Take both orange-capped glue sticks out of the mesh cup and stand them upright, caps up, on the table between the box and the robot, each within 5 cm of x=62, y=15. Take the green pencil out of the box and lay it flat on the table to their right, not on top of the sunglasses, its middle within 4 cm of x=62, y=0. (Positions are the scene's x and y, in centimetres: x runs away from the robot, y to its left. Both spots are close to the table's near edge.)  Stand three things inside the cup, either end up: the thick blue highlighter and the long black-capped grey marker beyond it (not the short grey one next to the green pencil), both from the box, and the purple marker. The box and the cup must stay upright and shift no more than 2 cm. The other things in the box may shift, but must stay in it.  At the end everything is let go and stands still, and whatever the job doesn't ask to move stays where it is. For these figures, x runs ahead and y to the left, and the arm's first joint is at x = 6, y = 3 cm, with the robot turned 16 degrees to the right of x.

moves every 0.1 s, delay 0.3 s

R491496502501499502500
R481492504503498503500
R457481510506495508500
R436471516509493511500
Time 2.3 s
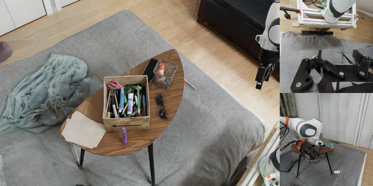C553 R631725429501593463436472428088e685644350

R419463521511490514500
R410459524512489515500
R405462527512488516500
R403465529512488516500
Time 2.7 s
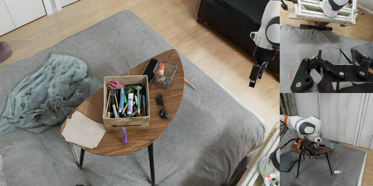C553 R619721430496595469442472424088e685643351

R401472530512487516500
R399476531513487516500
R397483531513487516500
R396487531513487516500
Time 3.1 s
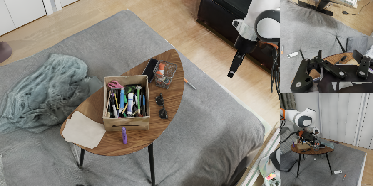C553 R592710436482596481455475414088e681641357

R403490529512487515500
R411492528511488514500
R431493524509491511500
R447494520507493509500
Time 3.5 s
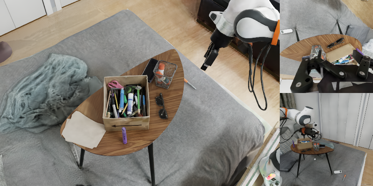C553 R563705442467594491470481406088e671639365

R467493514504496506500
R480493510502497504500
R488492507501498503500
R491492506501499502500
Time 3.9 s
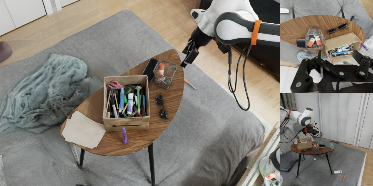C553 R544705447459591496480486403088e662638371

R492493505
R493495505
R494496504
R495498503
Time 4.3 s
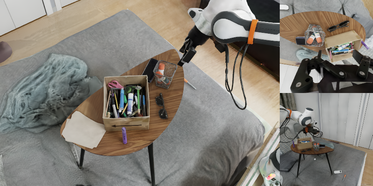C553 R542704448457590496481487403088e660638372

R497500502
hold
hold
hold
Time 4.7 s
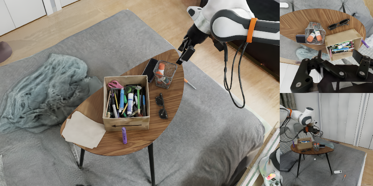C553 R540703449456590496482487402088e659638372

hold
hold
R500505504500506501460
R498510508499512501460
R496523515497526501460
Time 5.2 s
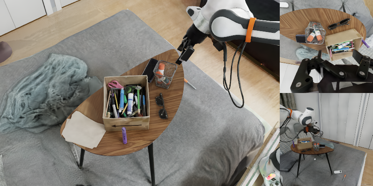C553 R540703450457590496482487402088e658638373

R494536521496537500460
R493547525495545499466
R493552528494550499475
R494550528495550499484
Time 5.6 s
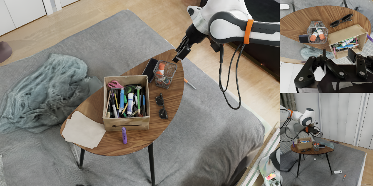C553 R538705453454589501469485406062e657638373

R494546527495548500493
R496536522496539500500
R497528517497531501500
R499518512498522500500
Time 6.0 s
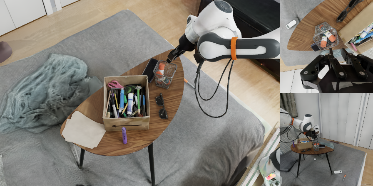C553 R535719462459590517429481432032e651639376

R500511509499516500500
R500504505500510500500
R500500504501506500500
R500499502501504500500
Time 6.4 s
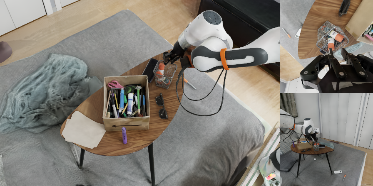C553 R534728467466591525412478457032e645640379

R500499502501503499500
hold
hold
hold
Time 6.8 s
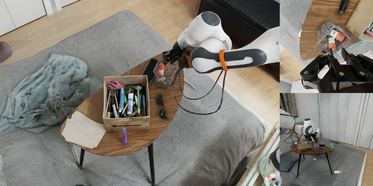C553 R534729468466591526410477462032e645640380

hold
hold
hold
hold
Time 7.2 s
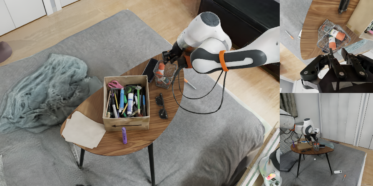C553 R534728469467590527409478464032e645640380

hold
R499508502
R497516505500500500500
R493526508
R490533512
R488533513
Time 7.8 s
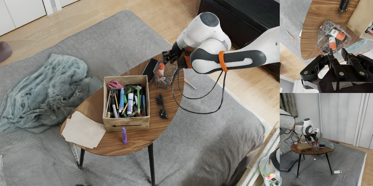C553 R533729469468591528409479464032e644641380

R488529512
R489522511
R490517509
R491512508
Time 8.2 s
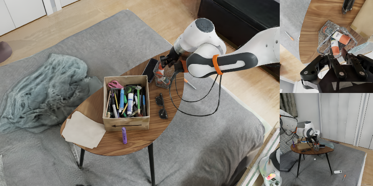C553 R532738471469591527409480464032e639642383

R492510507
R494506505
R496502503
R497500502
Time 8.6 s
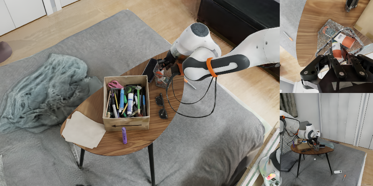C553 R529745473469591528409480464032e635644386

R498499501
R498499501
R498499501
hold
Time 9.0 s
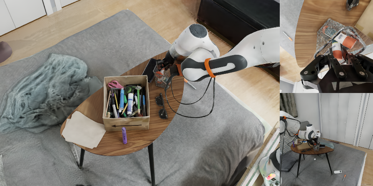C553 R529746474469591528409480464032e634645387

hold
hold
hold
hold
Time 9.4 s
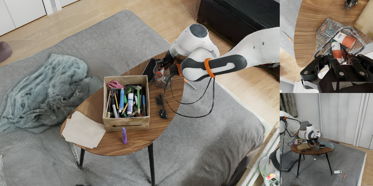C553 R528746474468591528409479465032e634645387

hold
hold
hold
R501500499501500500467
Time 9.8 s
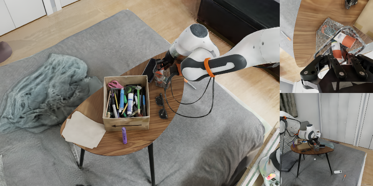C553 R528746474468590528409478464032e633645388

R501501499501500500467
R502501499501500500471
R502500499500500500475
R502501499500500500475
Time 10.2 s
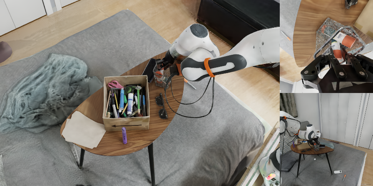C553 R528746474467590528409478464027e633645388

R502501499500500500475
R503495498
R504488496
R505478497
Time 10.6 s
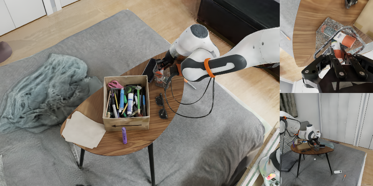C553 R528746474467590528409478464025e633645387

R506469498
R509459500
R511453503
R517446504
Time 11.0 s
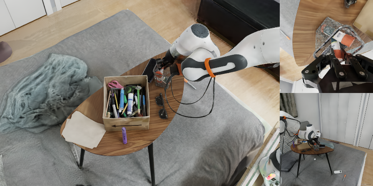C553 R528744474466590529410478464025e634645387

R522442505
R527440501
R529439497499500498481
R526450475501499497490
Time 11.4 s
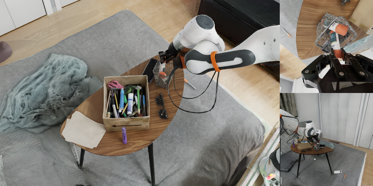C553 R530732475466589530410477464022e640642384

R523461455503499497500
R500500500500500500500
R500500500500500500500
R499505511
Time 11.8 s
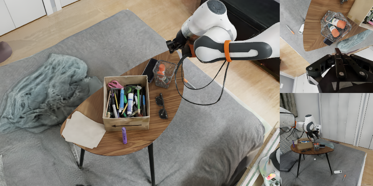C553 R537716474466589531410478463000e647640379

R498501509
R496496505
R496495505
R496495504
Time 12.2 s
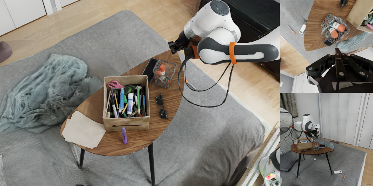C553 R538716472466589531410479462000e650639377

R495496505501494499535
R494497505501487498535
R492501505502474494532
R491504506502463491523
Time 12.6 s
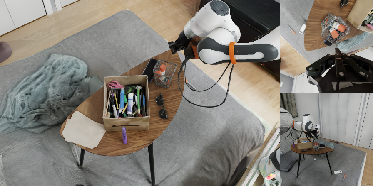C553 R538716472466589531410479461001e650639377

R490507505502455488515
R489507505502450487506
R488507506502447487500
R487507506503446487500
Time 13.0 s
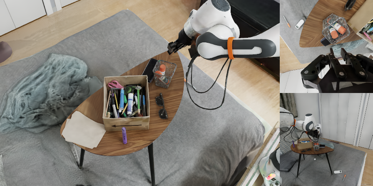C553 R537716473463590525423485438032e648640378

R486507506503446487500
R485507506502446487500
R484509505502446487500
R484511505501447487500
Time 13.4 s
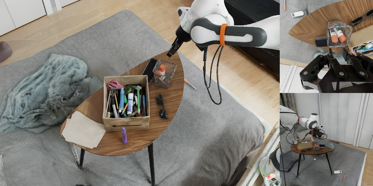C553 R536719474466594509465497406035e642642384

R484522505501458489500
R485532505501468491500
R489536504500481494500
R492535501500490495500
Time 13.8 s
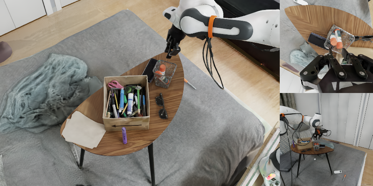C553 R533722474476597497518502402035e633647391

R495524502500495497500
R496515503
R497506503
R498500503
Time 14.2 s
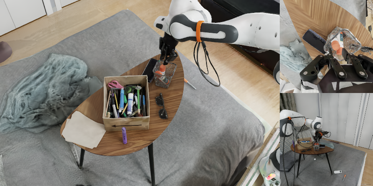C553 R529734474483598493538500408035e627651396

R499498502
R499497502
R499497502
R499497502
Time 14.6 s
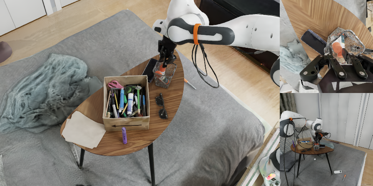C553 R529738474484598492540500408035e625652397

R499497502
R499498502
R500498501
hold
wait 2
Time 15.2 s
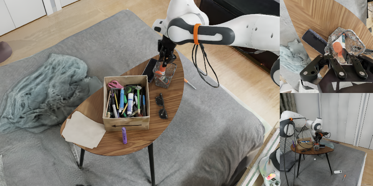C553 R528737474484598493541500409035e625652398

hold
R501502497
R503504495
R504506493
R505507492
R505507493
R505505494
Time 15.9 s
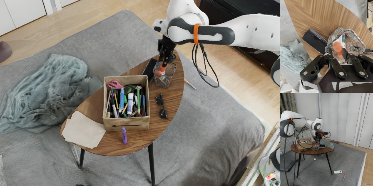C553 R528737474484598493540500409035e625652398

R505503495
R505502495
R505502495
R505502495
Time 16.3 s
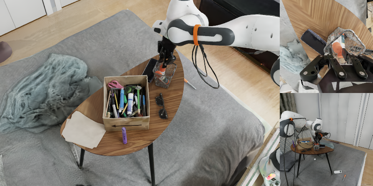C553 R528738474484598493540500409035e625652398

R505501495
R504499496
R502498497
R501498498
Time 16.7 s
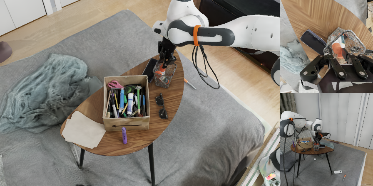C553 R529739473484598493540500408035e626652397

hold
hold
R499502501
R499502502
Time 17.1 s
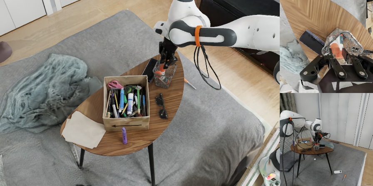C553 R530738472484598493540500408035e627651396

R499501502
R499501502
R499501502
R499501502
R499501502
R499501502
R499501502
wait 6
R499499501
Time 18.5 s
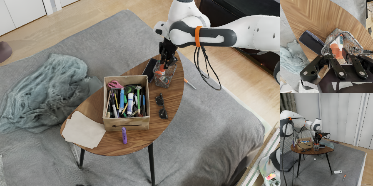C553 R530739472484598493540500408035e627651396

R499499501
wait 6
R499502500
R498505500
R498509500
R497513499
R496514499
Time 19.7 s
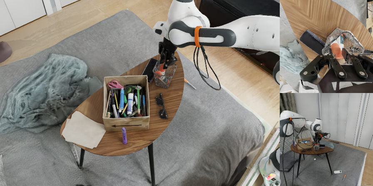C553 R529739473484598494540500408035e626652397

R496515499
R498511499
R499506499
R500502498
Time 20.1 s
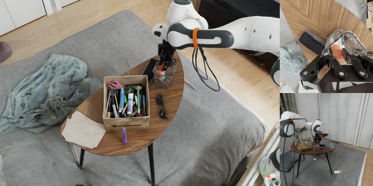C553 R529742473485599493540500408035e625652397

R500500498
R500500498
R501500498
R501500498
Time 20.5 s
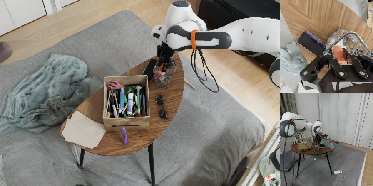C553 R528744473485599493540500408035e624653398

R501500497
R501500497
R501500497
R502500497
R502499497
R501498497
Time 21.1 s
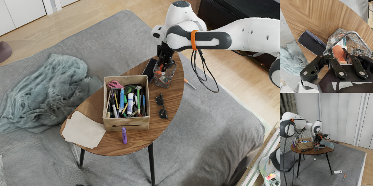C553 R528744473484599494540500408035e624653398

R501498497
R501498498
R501499499
hold
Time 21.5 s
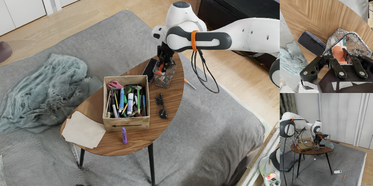C553 R528745473484599494540501408035e625653398

hold
hold
hold
R500500501500500500465
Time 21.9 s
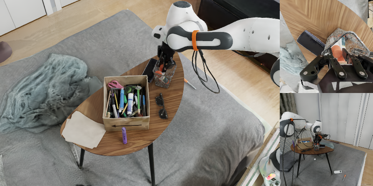C553 R528744472484599494540500408035e625653397

R499501501500500500465
R499500501500500500468
R499500500500500500474
R499500500500500500474
R499501500500500500474
